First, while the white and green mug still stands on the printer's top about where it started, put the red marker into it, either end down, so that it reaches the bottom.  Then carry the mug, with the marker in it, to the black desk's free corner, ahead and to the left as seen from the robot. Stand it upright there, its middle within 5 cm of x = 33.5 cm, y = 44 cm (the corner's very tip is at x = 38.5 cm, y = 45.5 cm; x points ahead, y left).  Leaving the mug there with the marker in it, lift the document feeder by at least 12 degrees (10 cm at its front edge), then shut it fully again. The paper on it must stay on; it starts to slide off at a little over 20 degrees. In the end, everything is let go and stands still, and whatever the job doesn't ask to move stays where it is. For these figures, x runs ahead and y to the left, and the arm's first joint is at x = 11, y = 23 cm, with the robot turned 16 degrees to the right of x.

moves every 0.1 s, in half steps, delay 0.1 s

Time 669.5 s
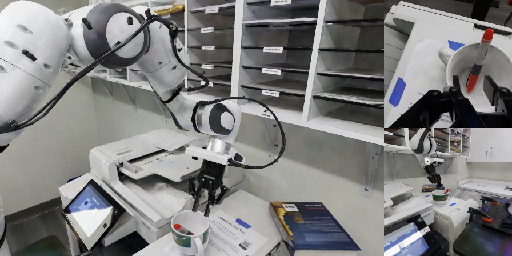C518 R501623418470583453415499553038e453497380

R504498475545468477500
R505502477547468477500
R505504477546470481500
R501504478540472484500
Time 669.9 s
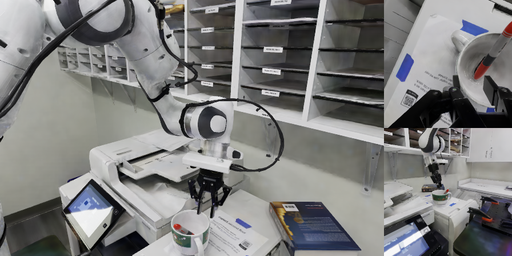C518 R506625418487595472408499539038e448486372

R495502482534474487500
R488496488525482490500
R487494494523484491500
R488494498525484492500
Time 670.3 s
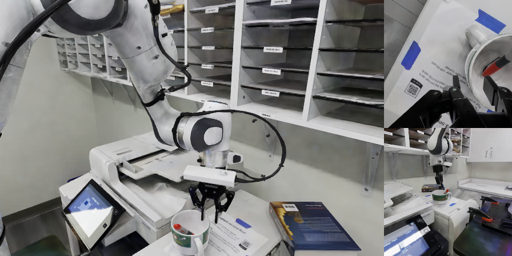C518 R509627416495599484404500529038e447483367

R492496499527484492500
R493498497527484494500
R491494493521488495500
R487490494516492496500
